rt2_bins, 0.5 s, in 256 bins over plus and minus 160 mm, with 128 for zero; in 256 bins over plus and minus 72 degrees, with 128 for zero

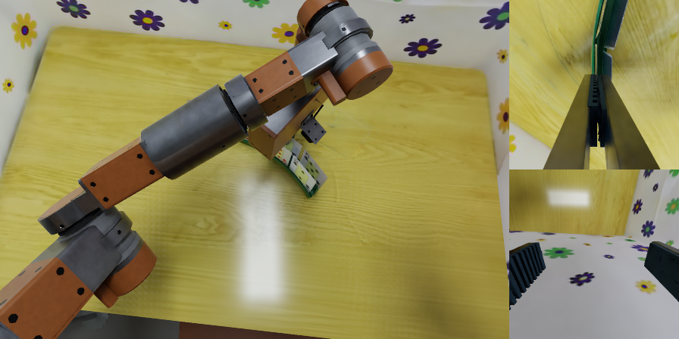R 381 -362 429, 29 1 -96, 96 1 29, 88. L 515 2 113, 0 1 -100, -75 66 1, 1. Camera 282 67 664, 29 -1 -96, -1 -100 1

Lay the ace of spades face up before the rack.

0 128 128 128 128 128 128 0 128 129 141 128 128 128 255
